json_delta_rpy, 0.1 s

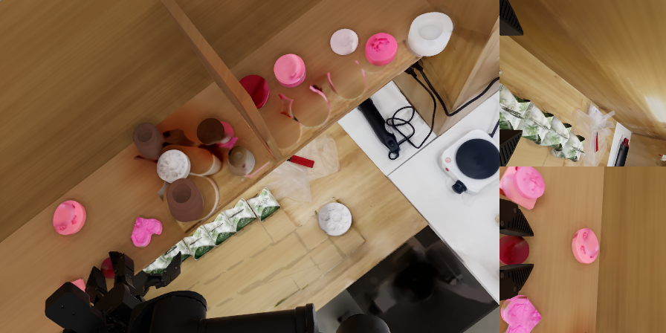R 294 292 481, 46 61 -65, 78 -62 -3, 36. L 375 333 129, 78 -24 -57, -29 -96 0, 108. Camera 319 -164 1309, 22 24 -94, 16 -96 -21

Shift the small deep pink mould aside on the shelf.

{"right": {"grip": 0.21}}
